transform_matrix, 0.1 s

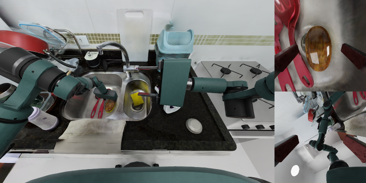R 446 -22 274, 21 97 -12, -51 0 -86, 85. L 638 211 -132, 17 -3 -98, -22 -97 -1, 83. Base. Head 0 52. Camera 212 -1 512, 62 -1 -78, -2 -100 0
right matrix: 0.838 -0.505 0.207 0.446 -0.238 0.004 0.971 -0.022 -0.491 -0.863 -0.117 0.274; gripper: 0.085
left matrix: 0.959 -0.223 0.175 0.638 -0.221 -0.975 -0.030 0.211 0.177 -0.010 -0.984 -0.132; gripper: 0.083
base: 0.000 0.000 0.000
head: 0.001 0.901

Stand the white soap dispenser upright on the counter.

right matrix: 0.838 -0.505 0.208 0.446 -0.238 0.004 0.971 -0.022 -0.491 -0.863 -0.117 0.274; gripper: 0.086
left matrix: 0.960 -0.220 0.175 0.636 -0.219 -0.975 -0.029 0.212 0.177 -0.011 -0.984 -0.130; gripper: 0.081
head: 0.000 0.902
